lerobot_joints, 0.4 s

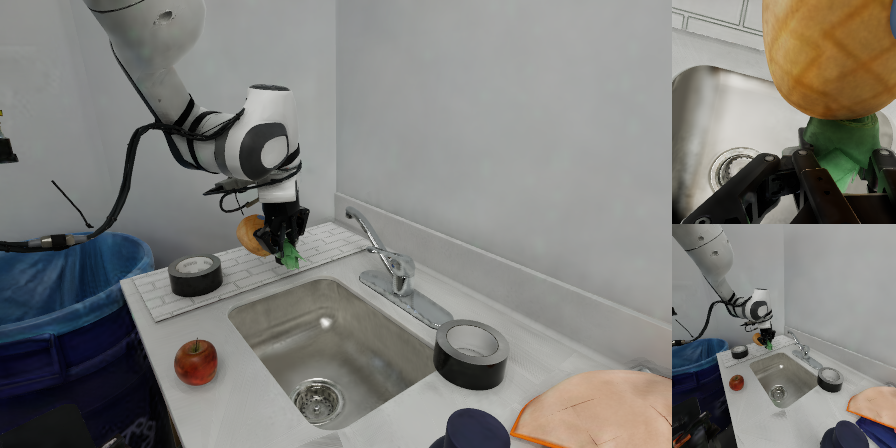R joints 15 28 7 -113 2 150 103, 607 258 93, 13 13 -98, 98 11 14, 32. Camera 165 -341 455, 65 66 -37, 71 -70 -1
{"j1.pos": 15.3, "j2.pos": 27.6, "j3.pos": 7.2, "j4.pos": -113.2, "j5.pos": 2.3, "j6.pos": 150.1, "j7.pos": 103.2, "grip.pos": 36}

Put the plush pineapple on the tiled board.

{"j1.pos": 22.0, "j2.pos": 35.5, "j3.pos": 5.4, "j4.pos": -101.0, "j5.pos": 0.0, "j6.pos": 146.7, "j7.pos": 112.3, "grip.pos": 0}
